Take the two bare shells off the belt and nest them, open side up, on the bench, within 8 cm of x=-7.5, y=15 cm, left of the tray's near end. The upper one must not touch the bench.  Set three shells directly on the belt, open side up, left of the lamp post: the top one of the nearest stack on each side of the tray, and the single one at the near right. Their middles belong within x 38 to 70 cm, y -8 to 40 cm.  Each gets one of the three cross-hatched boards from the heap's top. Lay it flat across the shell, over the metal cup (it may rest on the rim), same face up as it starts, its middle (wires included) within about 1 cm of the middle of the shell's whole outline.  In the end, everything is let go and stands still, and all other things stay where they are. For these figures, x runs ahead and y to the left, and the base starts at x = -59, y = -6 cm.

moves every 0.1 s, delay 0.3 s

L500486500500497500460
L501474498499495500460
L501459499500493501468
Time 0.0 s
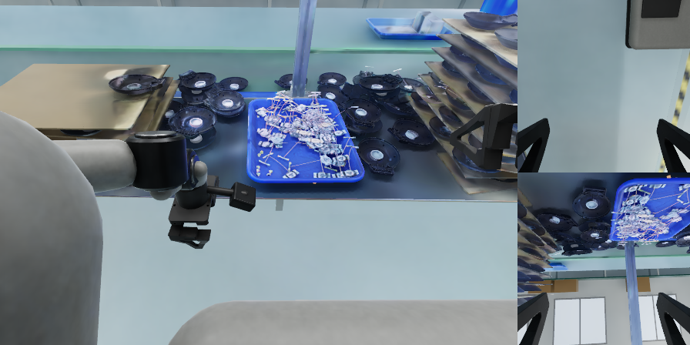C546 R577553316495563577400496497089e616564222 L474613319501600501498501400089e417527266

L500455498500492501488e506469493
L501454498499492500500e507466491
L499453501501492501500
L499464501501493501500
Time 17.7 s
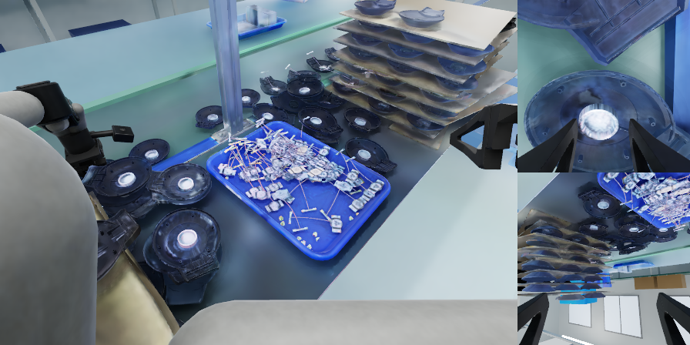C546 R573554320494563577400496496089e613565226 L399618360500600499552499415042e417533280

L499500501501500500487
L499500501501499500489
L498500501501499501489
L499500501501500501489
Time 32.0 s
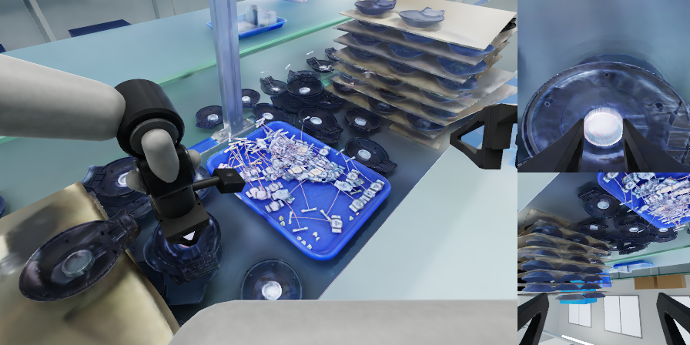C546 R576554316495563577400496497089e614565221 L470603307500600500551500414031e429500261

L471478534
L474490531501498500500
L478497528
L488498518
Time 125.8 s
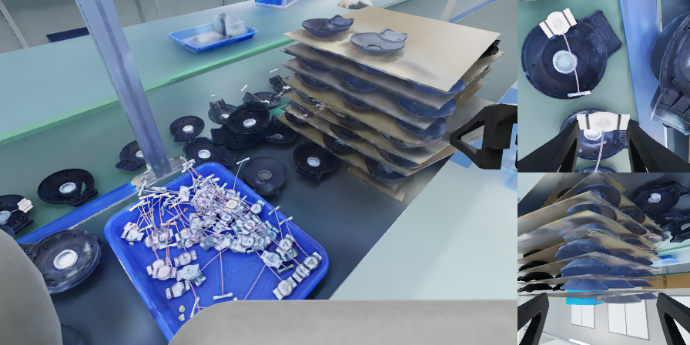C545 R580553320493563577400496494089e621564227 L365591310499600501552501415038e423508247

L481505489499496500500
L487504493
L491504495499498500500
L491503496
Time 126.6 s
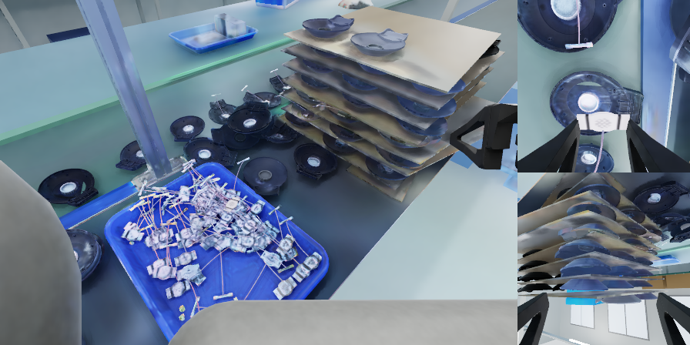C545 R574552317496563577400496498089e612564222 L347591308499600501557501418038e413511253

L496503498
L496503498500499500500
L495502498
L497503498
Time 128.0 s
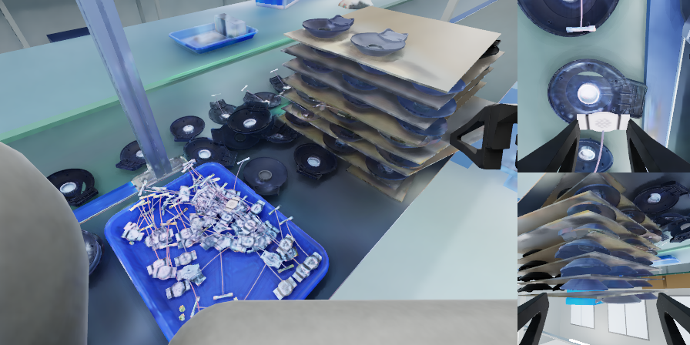C545 R574552317496563577400496498089e612564222 L343592306499600501559501419038e412513255

L502514502
L503527505
L503522505
L503520504
L501519505
L500521503
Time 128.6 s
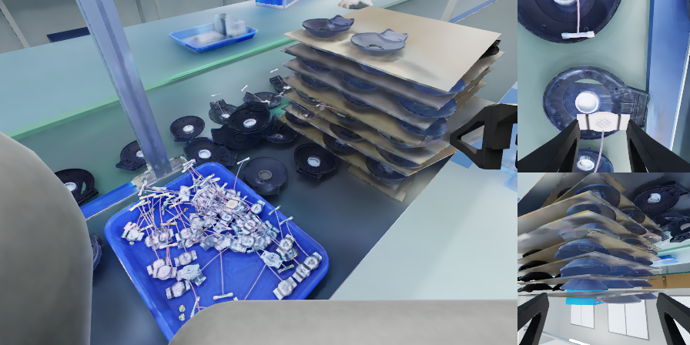C545 R574552317496563577400496498089e612564222 L345599307501600499558499418038e412515257

L501514503
L500510503
L498509502
L498510502
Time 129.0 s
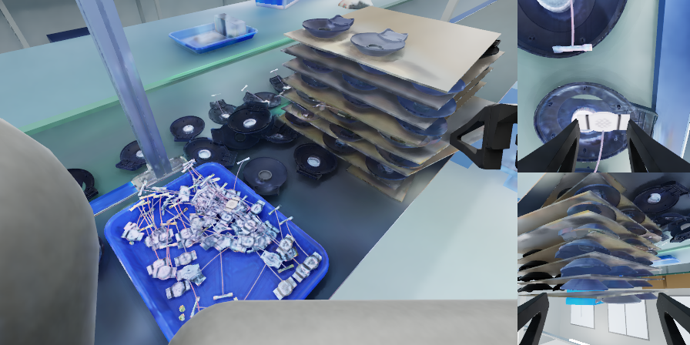C545 R580553320493563577400496494089e621564227 L352605304500600499561499421038e420519258

L500510502
L500507503
L499506502
L499505503
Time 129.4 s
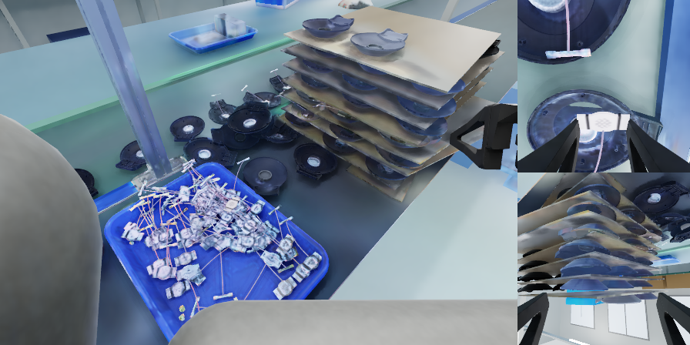C545 R580553320493563577400496494089e621564227 L352609304500600499561499421038e420521259

L499505503
L499504503
L499503502
L499503502
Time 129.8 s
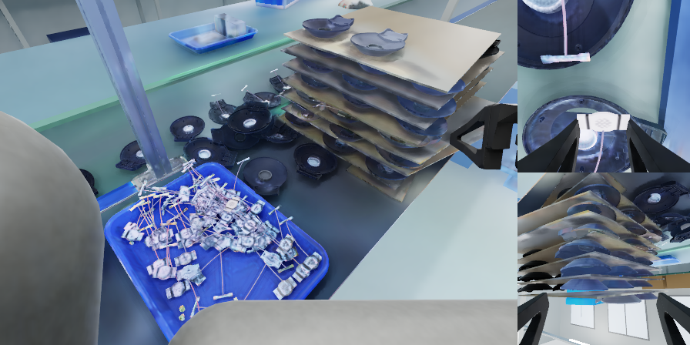C545 R580553320493563577400496494089e621564227 L352612304500600499561499421038e420522260

L499502502501499501515
L499501502501499500515
L499500502501499500510
hold
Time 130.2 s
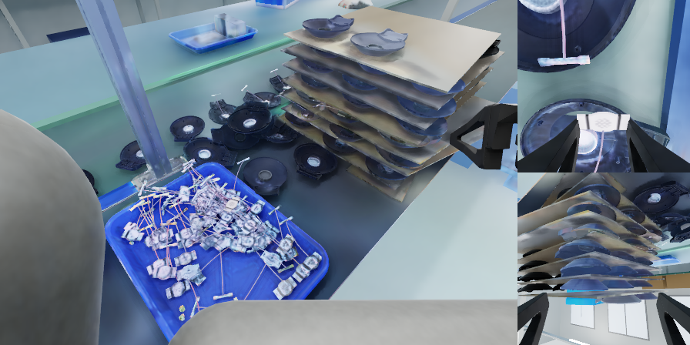C545 R580553320493563577400496494089e621564227 L352613304500600499561499421042e420523261

hold
hold
hold
hold
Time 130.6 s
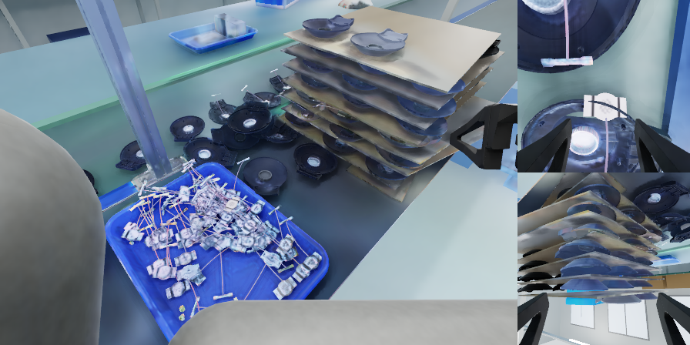C545 R580553320493563577400496494089e621564227 L352613305500600499562500421052e420523261

hold
hold
hold
hold
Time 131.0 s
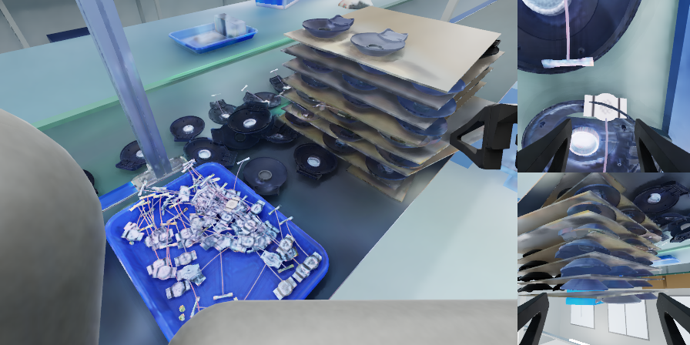C545 R580553320493563577400496494089e621564227 L352613305500600500562500421052e420523261

L499499499497502505500
L498498498494503509500
L497496498492504512500
L495493498492504514500
L497495499493504512500
L498495501495503509500
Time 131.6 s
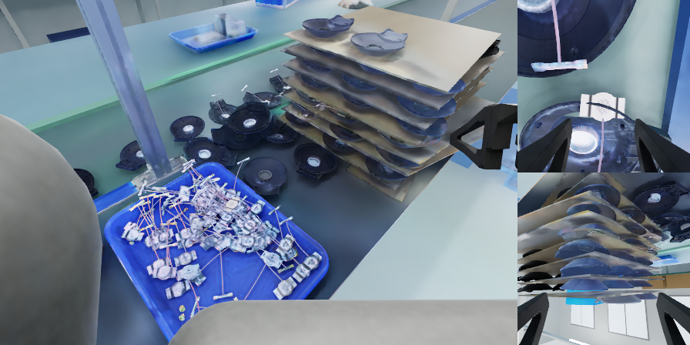C545 R580553320493563577400496494089e621564227 L352613304492600494560500420052e420522260

L498496500497502505495
L499498500499501502495
L498498500499500501490
L498499499499500501490
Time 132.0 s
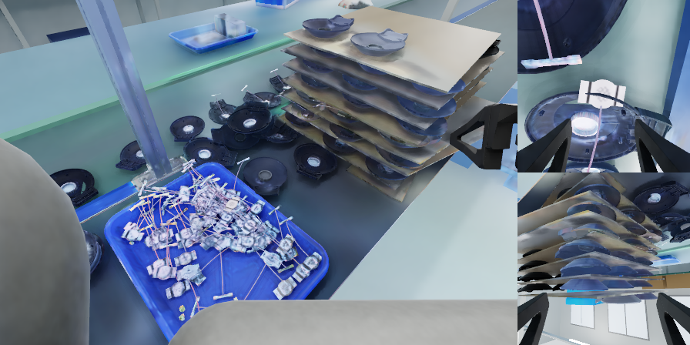C545 R580553320493563577400496494089e621564227 L351612303478596485556500417051e421519259

L499499499499500501490
L498498497499500501490
L499499498500500500490
L500500499500500500490
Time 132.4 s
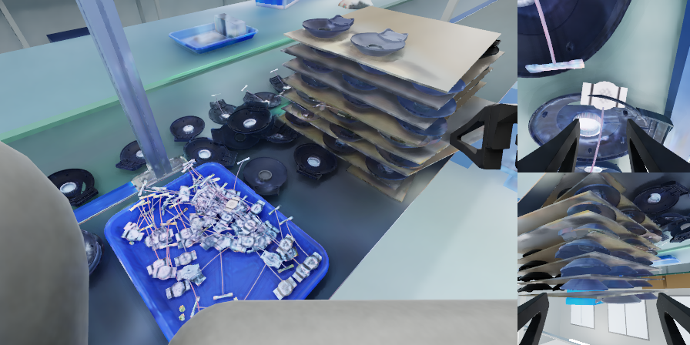C545 R580553320493563577400496494089e621564227 L351612304477596485556500417035e421519259

L501500500500500500490
L501500500500500500490
L499500499500500500491
L499500499500500500492
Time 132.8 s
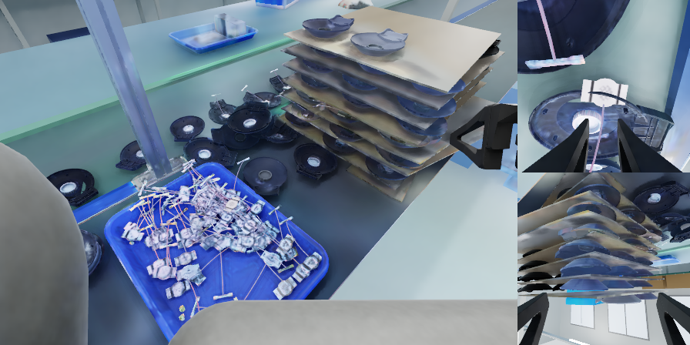C545 R580553320493563577400496494089e621564227 L351612304477596485555500417021e421518259

L500500499500500500494
L500500499500500500495
hold
hold
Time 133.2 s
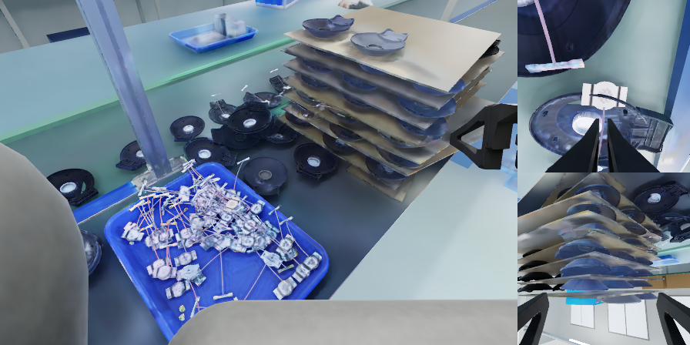C545 R580553320493563577400496494089e621564227 L351612304477596485555500417002e421518259

hold
hold
L500500500500500500505
hold
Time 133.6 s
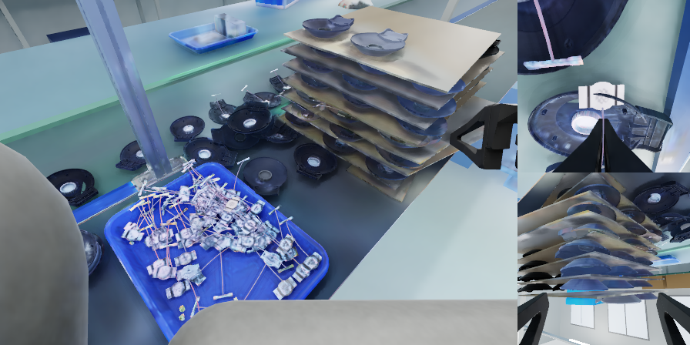C545 R580553320493563577400496494089e621564227 L351612304477596485555500417001e421518259

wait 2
L497497499
L495495497
L493493496
L492491495
L493490496
L494488498
L495486499
L496485499
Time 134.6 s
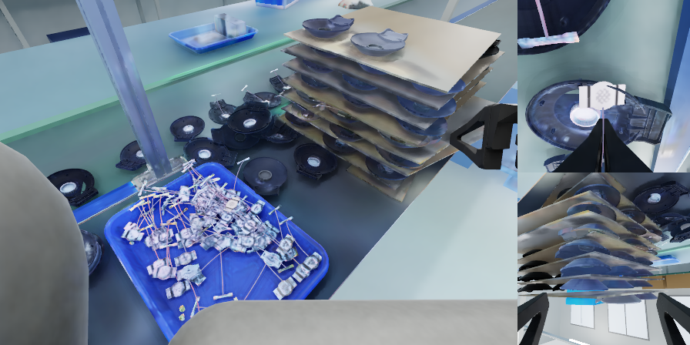C545 R580553320493563577400496494089e621564227 L348609301476596485555501417001e421518258

L498489500
L499494501
L500498501
L501498501
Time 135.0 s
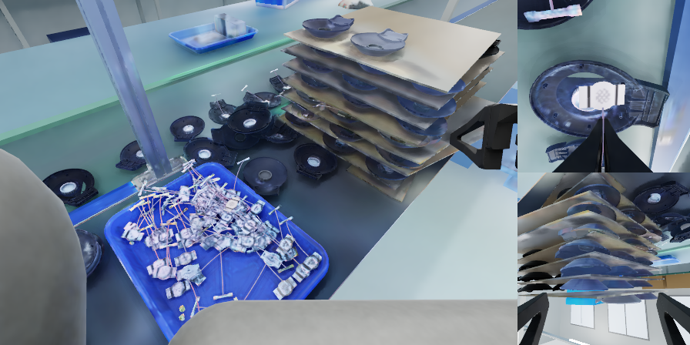C545 R580553320493563577400496494089e621564227 L347606301476596485555501417001e421517257

L501498501
L500498501
hold
hold
hold
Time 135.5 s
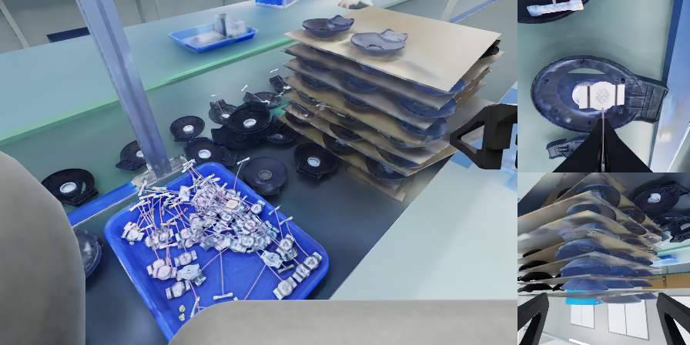C545 R580553320493563577400496494089e621564227 L346605301476596485556501417001e421516257

hold
L507491508500499498500
L513481515501497496500
L519484523504494491500
L523495525506491486500
L524504522505490484500
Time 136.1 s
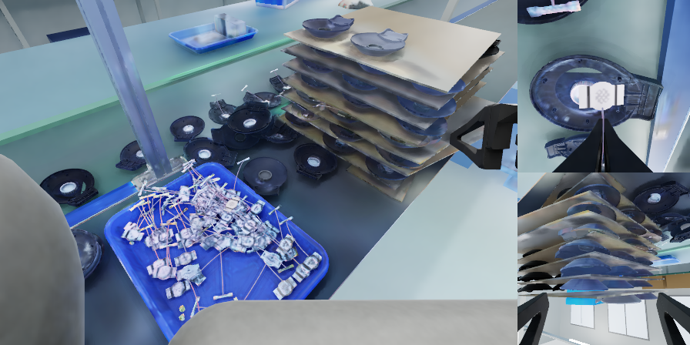C545 R580553320493563577400496494089e621564227 L348602301478596484556499417001e422516257

L523507518504490483500
L524507520504490483500
L525507521504490483500
L525508521504490483500
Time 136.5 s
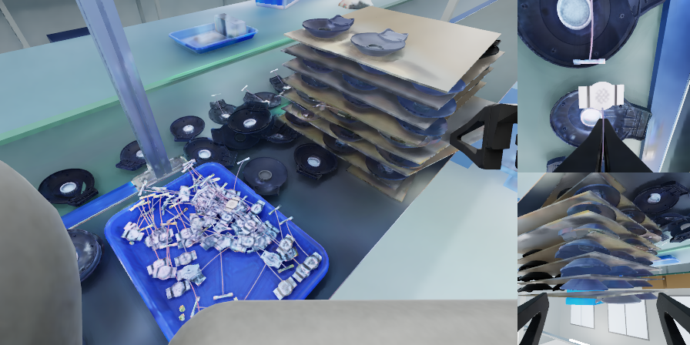C545 R574552317496563577400496498089e612564222 L349598315498600491563494423001e414516262

L524507521505490484500
L524507520504490484500
L522506518504490485500
L515506512502493490500
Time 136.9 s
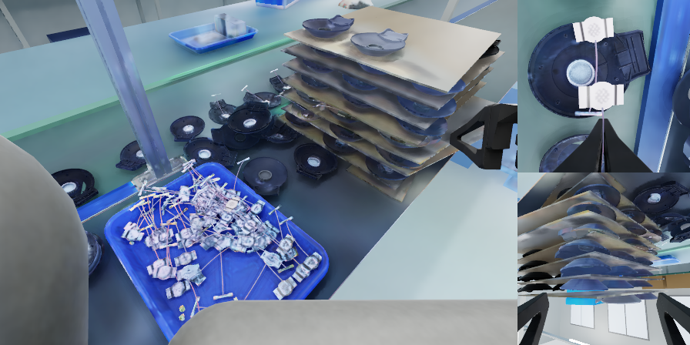C545 R574552317496563577400496498089e612564222 L359599324522597500570484430001e414520268

L512506509501495491500
L512504510502494491500
L513505510502495492500
L511504508501496493500
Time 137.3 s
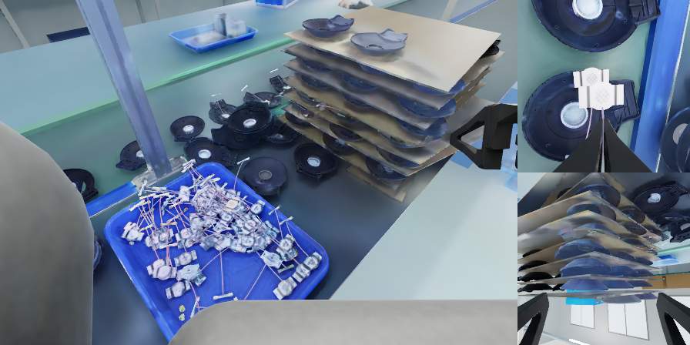C545 R574552317496563577400496498089e612564222 L366600331539592508573475437001e414524272

L508502506501496495500
L506503504500497496500
L505503504500497496500
L505504503500497496500
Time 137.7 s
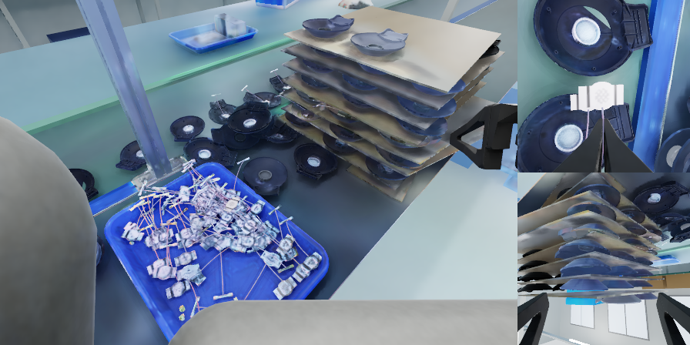C545 R574552317496563577400496498089e612564222 L370601334547587513574469440001e415526275

L505504503500498497500e497504498
L505502504501497497500
L505503502500498497500
L501503500500498498500
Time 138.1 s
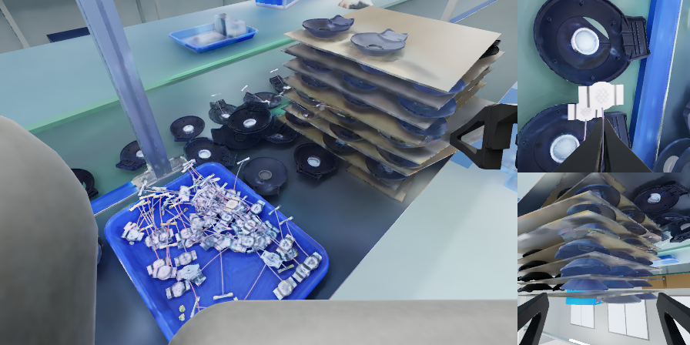C545 R574552317496563577400496498089e612564222 L371601336550585516574467442001e415527275

L500504498
L501502499
hold
hold
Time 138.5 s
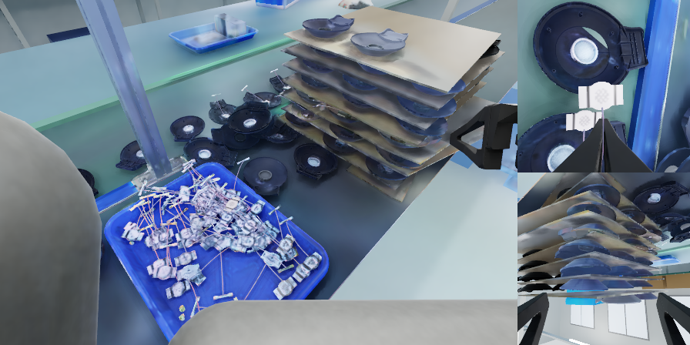C545 R574552317496563577400496498089e612564222 L373601337553583517574465443001e414528275

hold
hold
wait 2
B498504500
B495508500
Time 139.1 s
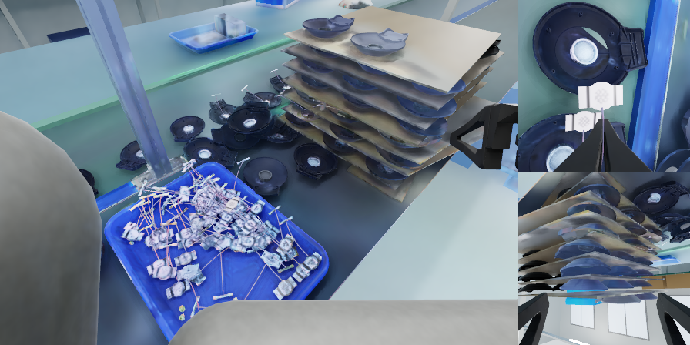C545 R574552317496563577400496498089e611564222 L373601337553583518574465443001e414528275

B491511500
B489514500
B488515500
B488515500
B488515500
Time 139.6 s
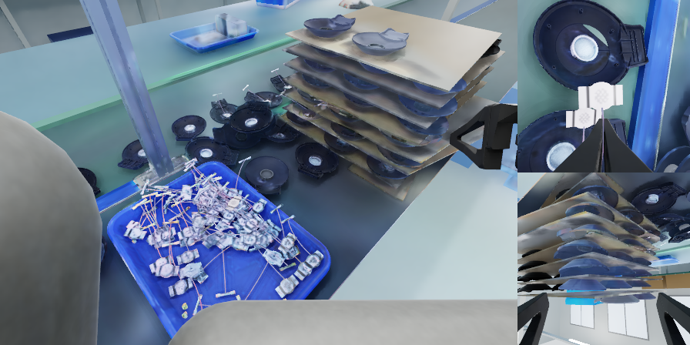C545 R573552316496563577400496498089e611564221 L372601336553583518574465443001e413528274

B488515500
B488515500
B488515500
B488515500
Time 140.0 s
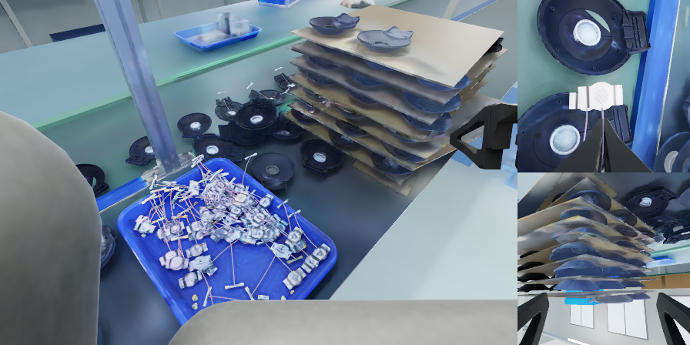C546 R576552314496563577400496497089e615563219 L376601334553583518574465443001e417527272

B488515500
B488515500
B488515500
B488515500
